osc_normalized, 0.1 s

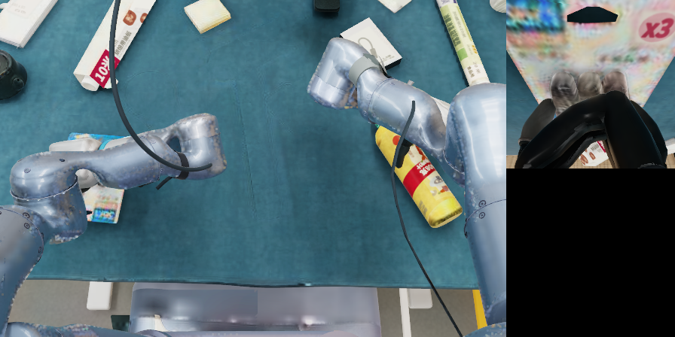R 387 -285 75, -8 23 -97, 44 -86 -24, 96, tips -29 75 128, -37 159 129, -35 80 77, -48 80 63, -63 76 56. L 352 300 56, 50 -2 -86, 4 100 0, 73, tips 17 85 122, 32 147 133, 34 76 83, 44 79 65, 61 78 58. Camera 0 -19 849, 41 3 -91, 5 -100 -1

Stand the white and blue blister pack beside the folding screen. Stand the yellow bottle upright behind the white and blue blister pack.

[-0.002, 0.000, -0.036, -0.011, 0.015, 0.019, -0.96, 0.000, 0.000, 0.000, 0.000, 0.000, 0.000, 0.000, 0.000, 0.000, 0.000, 0.000, 0.000, 0.000, 0.000, 0.000, 0.000, 0.000, 0.000, 0.000, 0.000, 0.000, 0.02, 0.000, 0.000, 0.000, 0.000, 0.000, 0.000, 0.000, 0.000, 0.000, 0.000, 0.000, 0.000, 0.000, 0.000, 0.000]
